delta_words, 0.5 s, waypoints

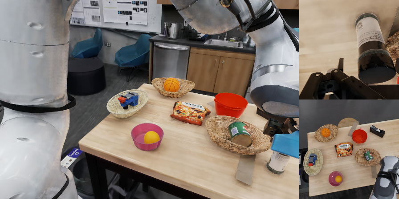R 417 382 415, 28 87 41, -84 1 54, 82. Camera 482, 1 49 87, 100 -2 0

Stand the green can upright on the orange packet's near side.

R left 15 up 42 near 16 tipnear 1 open 1
